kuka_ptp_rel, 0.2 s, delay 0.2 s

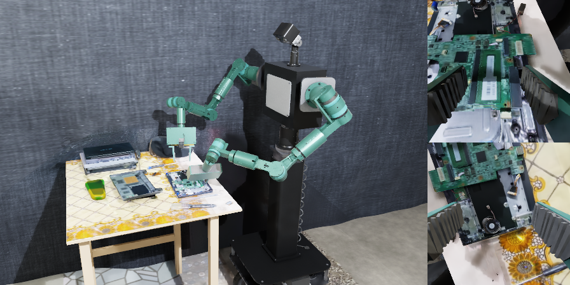R joints -48 91 86 -74 18 104 -47, 510 -109 103, 9 30 -95, 95 -30 -1, 73. L joints 39 84 -48 -58 -70 66 55, 466 46 41, -4 -71 -70, -100 8 -3, 58. Camera 991 1676 867, -32 -88 -34, -94 34 0

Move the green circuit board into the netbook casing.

R: GRIP(73.3)
L: GRIP(70.9)
